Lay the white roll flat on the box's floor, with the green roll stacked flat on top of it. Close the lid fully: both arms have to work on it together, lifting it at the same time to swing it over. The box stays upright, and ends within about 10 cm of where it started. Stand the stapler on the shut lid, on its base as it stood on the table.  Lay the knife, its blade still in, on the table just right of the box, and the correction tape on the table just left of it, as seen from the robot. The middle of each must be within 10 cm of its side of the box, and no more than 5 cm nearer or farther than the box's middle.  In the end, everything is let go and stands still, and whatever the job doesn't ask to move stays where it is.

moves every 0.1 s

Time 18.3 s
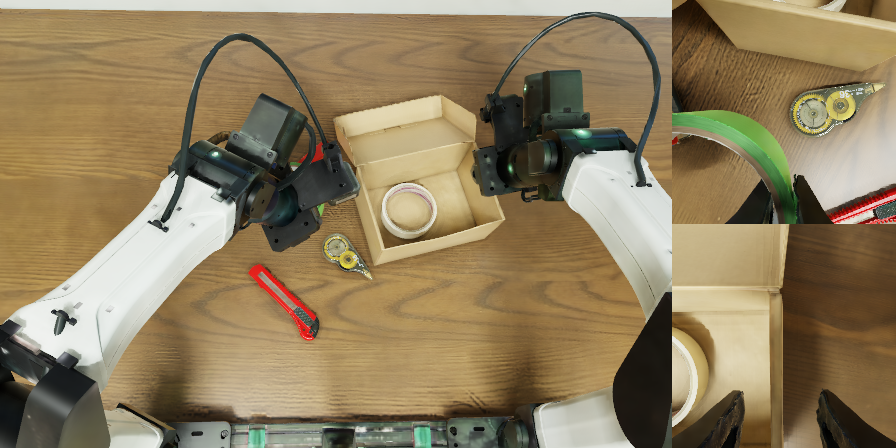C571 R559668332491592537597499524036 L493662310537591517541500409010

R497511498496500500500
R498509498497500500464
R498505499498500500464
R498502499499500500488
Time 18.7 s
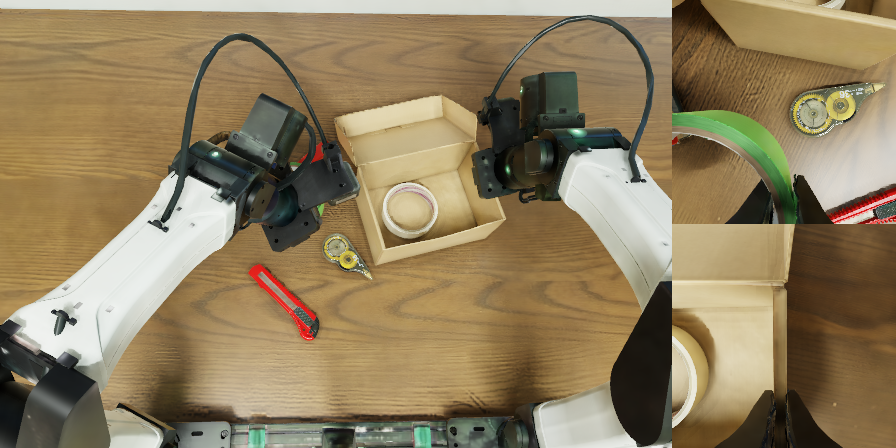C571 R559670332491593536597500524005 L493662310537591517541500409010

R499501500
R499501500499500500495
R499501500499500500495
R505501497 L502488499500503500490
R511501494 L503475499500505500490
R515500492 L513465502501509499490
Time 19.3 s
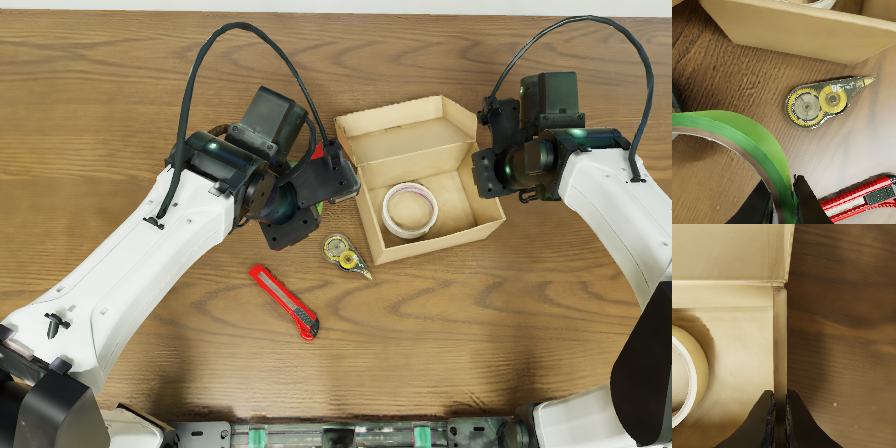C571 R559670332491593536597500524006 L492658310536592514540499408010

R517500490 L522462503502512498490
R520500489 L528466501502514498490
R522501487 L537480497499515499490
R523500486 L542492496497515500490
